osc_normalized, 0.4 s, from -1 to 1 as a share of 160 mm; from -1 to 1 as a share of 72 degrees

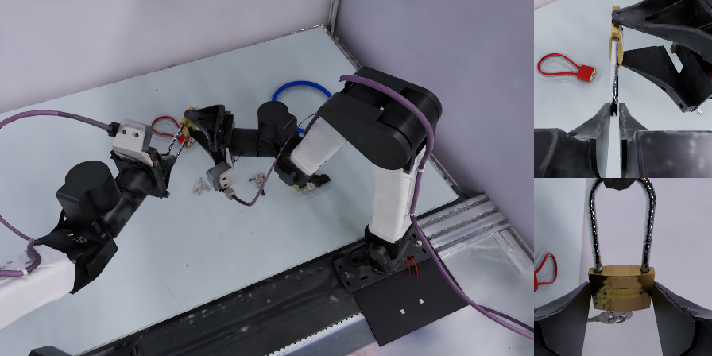R 367 -28 158, 43 90 0, 2 0 100, 57. L 305 38 167, 76 -63 -18, -64 -77 0, 6. Camera -111 -10 700, 48 -18 -86, -37 -93 -1

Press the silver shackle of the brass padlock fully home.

[-0.026, 0.015, 0.000, -0.005, 0.000, 0.025, 0.63, 0.040, -0.039, 0.009, -0.005, 0.004, 0.000, 1.00]
